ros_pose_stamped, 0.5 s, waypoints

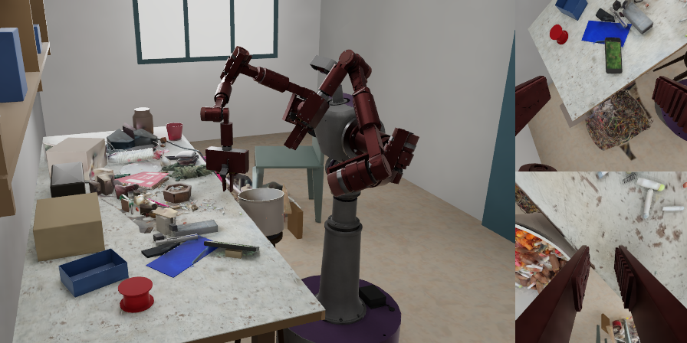R 451 -66 59, 0 1 -100, 79 -62 -1, 21. L 380 376 359, 56 -2 -83, -52 -78 -34, 92. Camera 962 1676 790, -32 -88 -34, -94 34 0
right_pose: {position: {x: 0.4513, y: -0.0663, z: 0.0595}, orientation: {x: -0.899, y: -0.438, z: -0.002, w: 0.004}}
right_gripper: {position: 0.0209}
left_pose: {position: {x: 0.3798, y: 0.3765, z: 0.3587}, orientation: {x: -0.901, y: 0.317, z: -0.282, w: 0.088}}
left_gripper: {position: 0.0920}

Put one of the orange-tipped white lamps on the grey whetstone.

right_pose: {position: {x: 0.5674, y: -0.1217, z: 0.0276}, orientation: {x: -0.896, y: -0.444, z: -0.002, w: 0.000}}
right_gripper: {position: 0.0199}
left_pose: {position: {x: 0.3808, y: 0.3784, z: 0.3597}, orientation: {x: -0.901, y: 0.317, z: -0.283, w: 0.088}}
